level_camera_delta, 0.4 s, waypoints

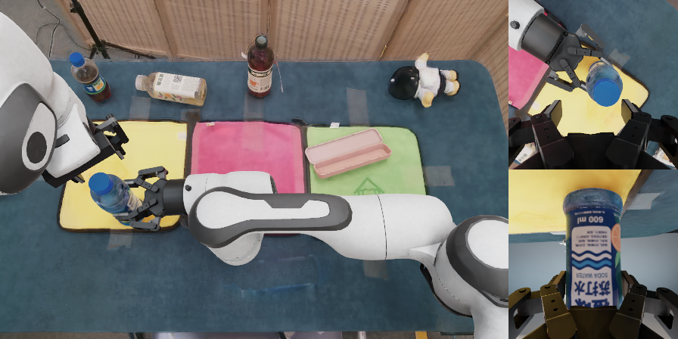R -271 736 209, -97 24 1, -2 -4 -100, 59. L -267 585 230, 0 100 -2, -81 -1 -59, 69. Camera 836, 1 93 36, 100 -1 0

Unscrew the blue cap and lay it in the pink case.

R507503512504503497461 L493503490502503500500
